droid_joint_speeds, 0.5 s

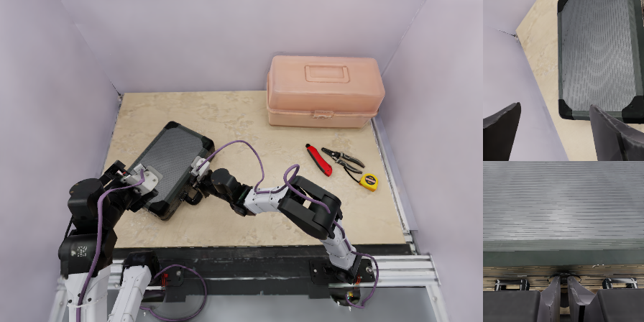R joints 58 122 67 40 -1 -1, 299 186 72, 49 83 -28, 86 -51 0, 8. L joints 4 33 55 -48 11 50, 218 312 277, 88 -13 -45, -42 -66 -63, 72. Camera -83 7 925, 47 0 -88, -1 -100 -1

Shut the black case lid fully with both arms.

[0.00, -0.09, 0.11, -0.25, 0.00, 0.00, 1.00, 0.00, 0.00, 0.00, 0.00, 0.00, 0.00, 0.21]
